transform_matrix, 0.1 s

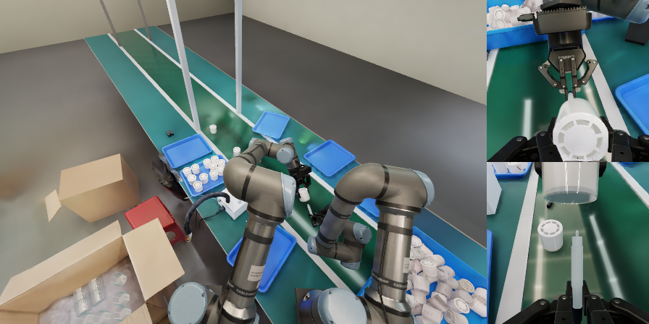R 450 -314 98, 59 39 -71, 56 -83 0, 14. L 523 -256 199, -58 -38 -72, -50 86 -6, 56. Camera -45 71 1126, 65 1 -76, 3 -100 1
right matrix: 0.584 0.558 0.590 0.450 0.395 -0.830 0.394 -0.314 0.709 0.003 -0.705 0.098; gripper: 0.014
left matrix: -0.648 -0.499 -0.576 0.523 -0.325 0.864 -0.384 -0.256 0.689 -0.062 -0.722 0.199; gripper: 0.056

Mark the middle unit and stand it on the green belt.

right matrix: 0.584 0.558 0.590 0.450 0.395 -0.830 0.394 -0.314 0.709 0.002 -0.705 0.098; gripper: 0.000
left matrix: -0.627 -0.509 -0.590 0.519 -0.324 0.859 -0.397 -0.270 0.709 -0.058 -0.703 0.183; gripper: 0.016
